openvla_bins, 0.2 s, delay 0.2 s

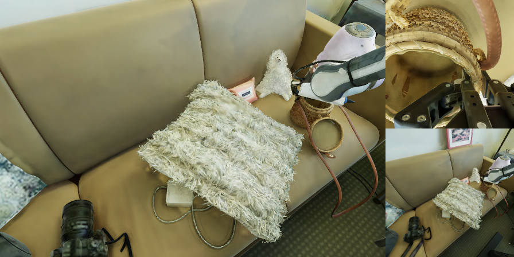R 425 -117 877, 0 40 92, -95 -30 13, 16. Camera 679, 4 -62 -78

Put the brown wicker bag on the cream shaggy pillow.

125 111 102 128 128 128 1
